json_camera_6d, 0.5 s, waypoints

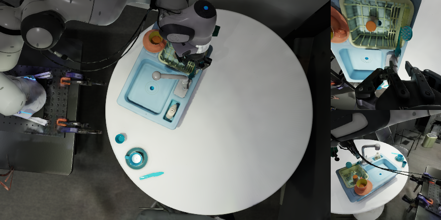R 99 -163 1340, -5 40 91, 94 34 -10, 33. Camera 1516, 0 -7 -100
{"arm": {"position": [0.099, -0.163, 1.340], "rotation": [0.346, -0.850, 0.397, 0.937, 0.337, -0.095], "gripper": 0.033}}

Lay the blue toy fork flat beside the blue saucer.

{"arm": {"position": [0.103, -0.158, 1.356], "rotation": [0.406, -0.817, 0.409, 0.913, 0.381, -0.145], "gripper": 0.033}}
